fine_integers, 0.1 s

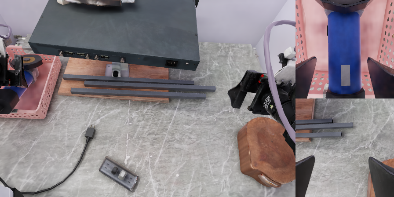R 308 -306 238, 88 5 -48, -1 -99 -13, 88. L 401 437 104, 50 -1 -87, 3 -100 2, 88. Camera 2 -3 700, 51 -4 -86, 1 -100 6
30795,-30552,23776,-26125,1126,-15416,8840,40055,43661,10423,30207,534,7999,8840

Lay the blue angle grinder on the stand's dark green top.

30796,-30552,23778,-26124,1126,-15418,8840,41043,43611,9010,30415,856,8071,8840
